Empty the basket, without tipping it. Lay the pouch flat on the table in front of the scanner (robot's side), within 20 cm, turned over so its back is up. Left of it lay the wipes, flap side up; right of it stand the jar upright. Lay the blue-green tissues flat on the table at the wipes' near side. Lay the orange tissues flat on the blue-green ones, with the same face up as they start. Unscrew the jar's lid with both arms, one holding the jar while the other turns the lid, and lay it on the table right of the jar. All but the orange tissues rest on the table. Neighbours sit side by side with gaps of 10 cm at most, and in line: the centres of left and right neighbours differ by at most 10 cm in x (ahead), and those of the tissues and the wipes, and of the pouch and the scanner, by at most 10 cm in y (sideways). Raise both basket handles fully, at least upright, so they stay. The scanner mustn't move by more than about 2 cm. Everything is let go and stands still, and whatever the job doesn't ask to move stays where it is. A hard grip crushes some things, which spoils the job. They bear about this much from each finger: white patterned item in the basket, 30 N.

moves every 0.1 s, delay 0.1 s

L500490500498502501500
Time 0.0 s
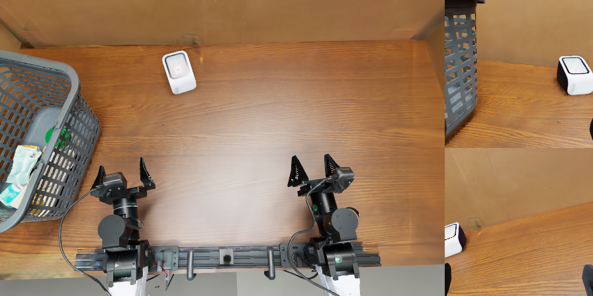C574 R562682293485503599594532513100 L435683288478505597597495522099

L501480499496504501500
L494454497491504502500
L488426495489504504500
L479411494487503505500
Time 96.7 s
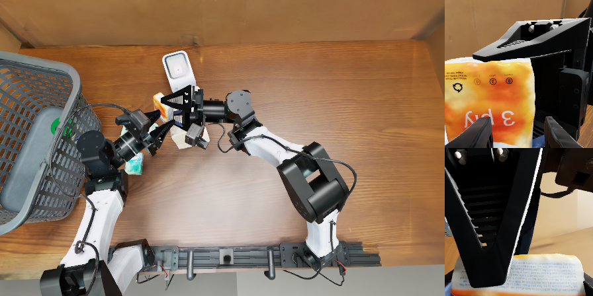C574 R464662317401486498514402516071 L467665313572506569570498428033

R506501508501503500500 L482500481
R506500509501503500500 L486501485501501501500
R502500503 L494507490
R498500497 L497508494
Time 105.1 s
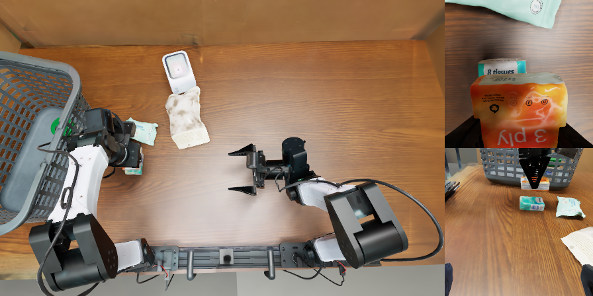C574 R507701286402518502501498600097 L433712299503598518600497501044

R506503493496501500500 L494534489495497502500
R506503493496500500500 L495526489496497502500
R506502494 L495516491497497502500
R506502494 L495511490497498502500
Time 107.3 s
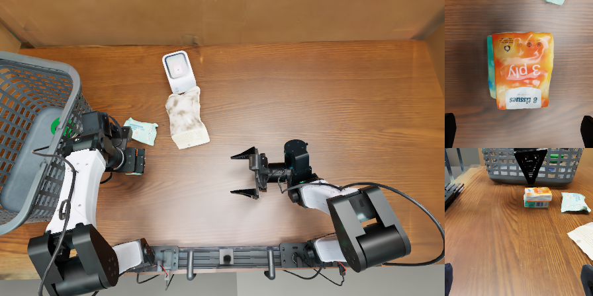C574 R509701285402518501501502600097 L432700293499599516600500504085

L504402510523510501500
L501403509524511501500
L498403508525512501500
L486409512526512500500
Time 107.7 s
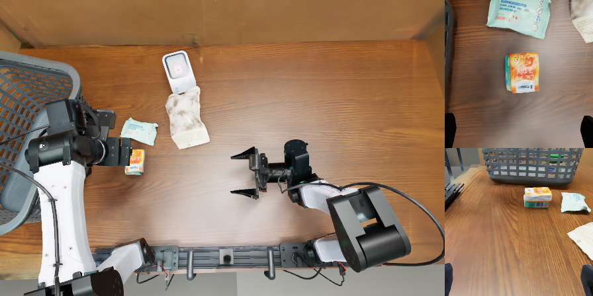C574 R509701285402518501501502600097 L430675295499594533600501500085

L476414515525512500500
L459433518522510500500
L448453522519510499500
L440477520516510499500
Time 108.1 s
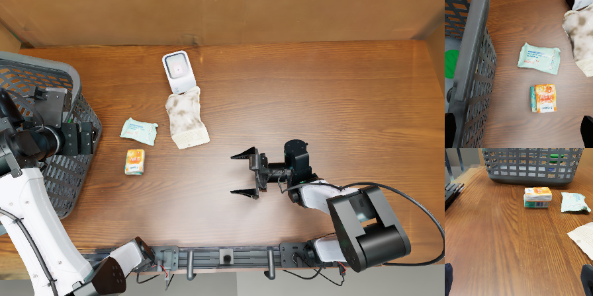C574 R509701285402518501501502600097 L415651300497584554600503500085

L438488518515511499500
L439502515516513500500
L440511513516514501500
L452530509513515501500
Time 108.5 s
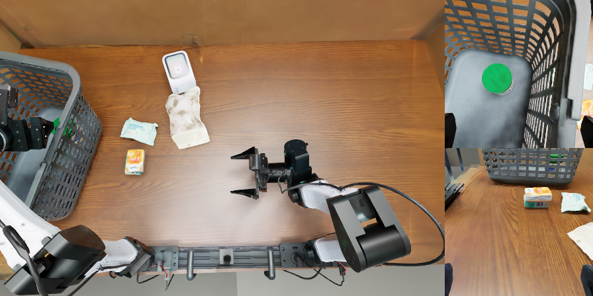C574 R509701285402518501501502600097 L386656303500578563600500500085

L463543509512517500500
L483559505508517499500
L495569503506517497500
L506562500504515497500
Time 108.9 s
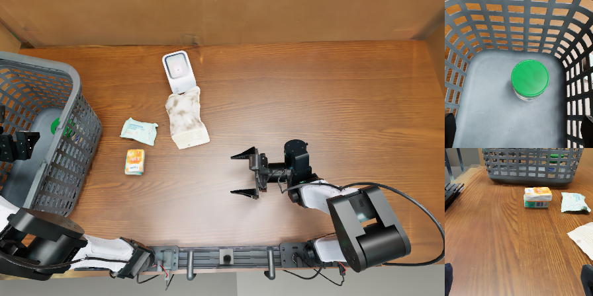C574 R509701285402518501501502600097 L373673304506574567600500491085

L510552499504513498500
L510533500505510500500
L509519501505507500500
L507506502505505500500
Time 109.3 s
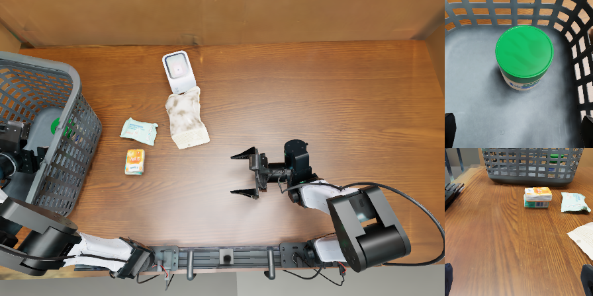C574 R509701285402518501501502600097 L374692302513574566599498483085

L506499503505504499500
L505495504505504499500
L504494505505504500500
L504494505504504500500
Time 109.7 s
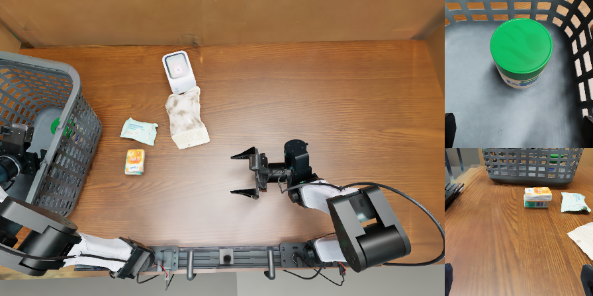C574 R509701285402518501501502600097 L374694302513574566598498482085

L504494504504504499500
L504495504504503499500
L503496503503502500500
L501497502
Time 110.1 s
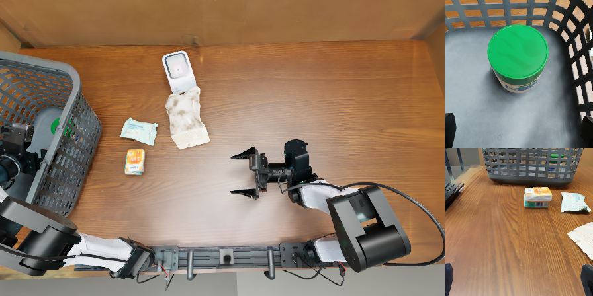C574 R509701285402518501501502600097 L375693303516572568598498479085

L501498501
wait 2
L501502506499499499500
L503506512498498498500
L505513524498497498500
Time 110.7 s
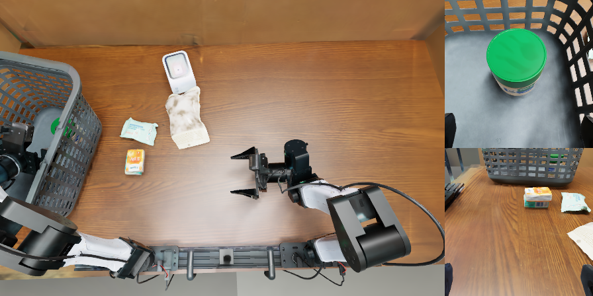C574 R509701285402518501501502600097 L375693304515571569598499479085

L509519533497497497500
L511525532496497496500
L509529526495497496500
L507529520495497497500
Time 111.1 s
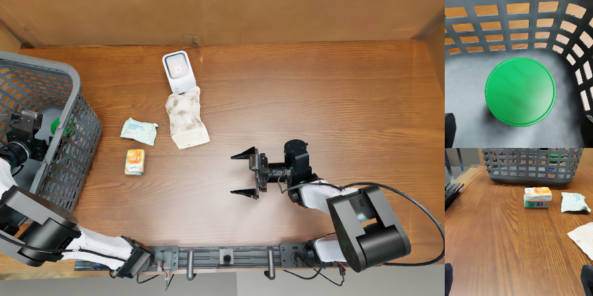C574 R509701285402518501501502600097 L377696315516569570597501477085

L506529517496497498500
L505524512496497499500
L504519508496497498500
L502514503496497498500
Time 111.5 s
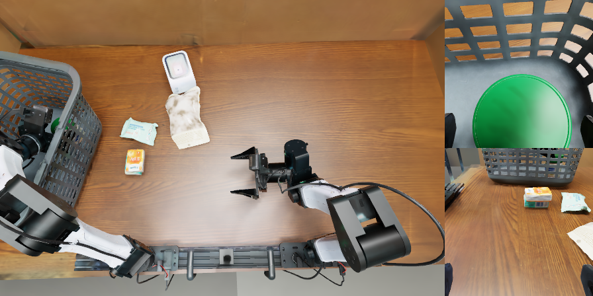C574 R509701285402518501501502600097 L379703321516569570597500477085

L501511501496497499500
L501509500496498499495
L501508500497498500495
L501508500497498500490
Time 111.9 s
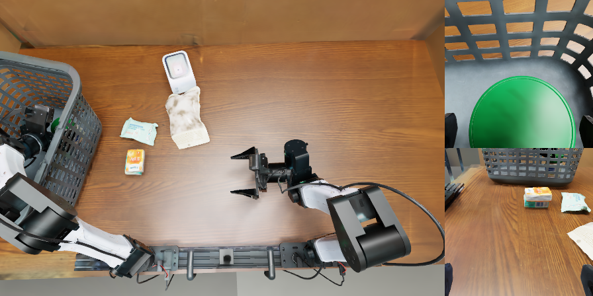C574 R509701285402518501501502600097 L379703321516569570597500478081

L501508500497498500490
L502507499497498499490
L501505499498499499490
L500503499499499500490
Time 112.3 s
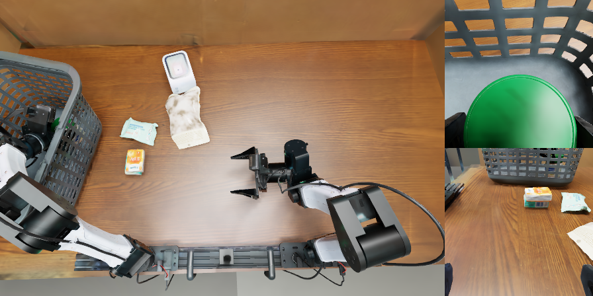C574 R509701285402518501501502600097 L379704322516571569598499479069

L500503499499499500490
L500503499499500500495
L501503499499500500495
L501503499499500500495
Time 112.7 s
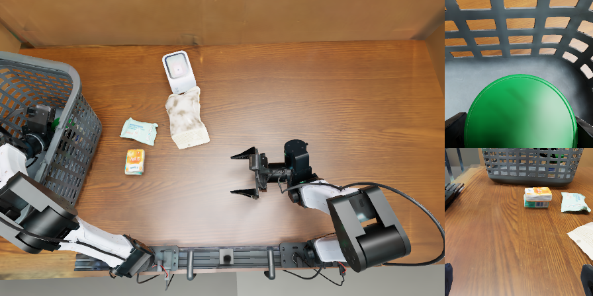C574 R509701285402518501501502600097 L379705322515571569598499479067

L501503499499500500505
L501503499
L501503499
L501503499
L500502499
L500502499
L500502499
L500502499
L500502499
L501502499
L501502499
L500500500
L500498501
L499494502
L498490504500501501500
L496483497501502502500
L494477490502502503500
L490464478504503504500
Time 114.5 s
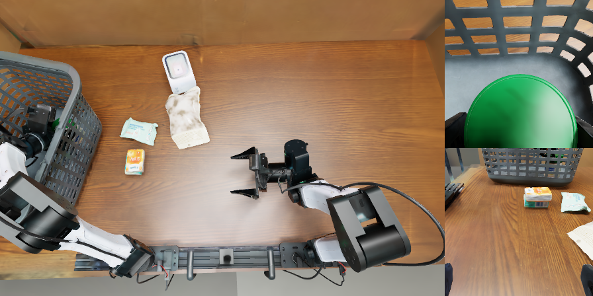C574 R509701285402518501501502600097 L380704321516572567598498478067

L487450468506502505500
L486426475511503509500
L486404490517506514500
L490380507523509519500
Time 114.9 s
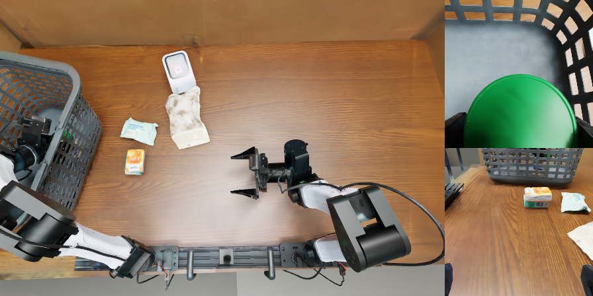C574 R509701285402518501501502600097 L380699309521576561597490478068

L496368513526510521500
L506367512527511521500
L515371510527512521500
L527376507527513521500
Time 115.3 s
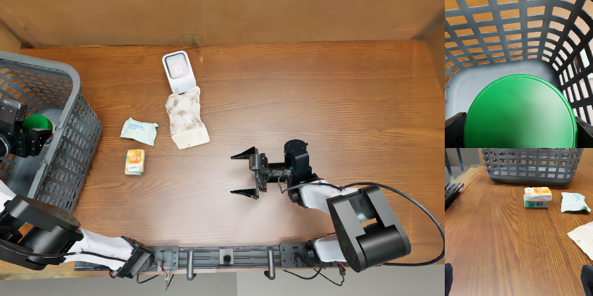C574 R509701285402518501501502600097 L378674311515571569596506472068

L538378504526515522500
L555386500525518521500
L566392497524521521500
L579412491520525518500
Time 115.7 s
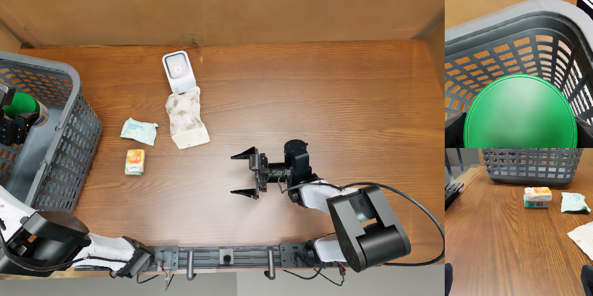C574 R509701285402518501501502600097 L389647313514563576588526462068

L587429488517527516500
L591454484513530513500
L591471482510531510500
L587491478505532506500
